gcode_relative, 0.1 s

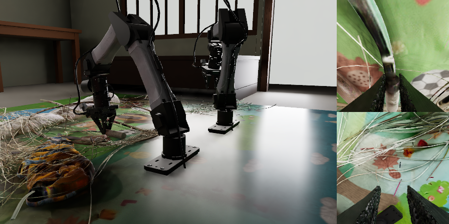R 140 -407 149, 19 -14 -97, -67 -75 -2, 43. L 344 111 18, -14 4 -99, -8 -100 -2, 22. Camera -342 826 277, 50 -85 -19, -86 -51 0

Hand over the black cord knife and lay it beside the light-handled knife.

T1 G91 G1 X-3.6 Y-8.8 Z-2.7 A0.7 B0.9 C-2.3 S42.3
T2 G91 G1 X0.0 Y0.0 Z0.0 A0.0 B0.0 C0.0 S0.0
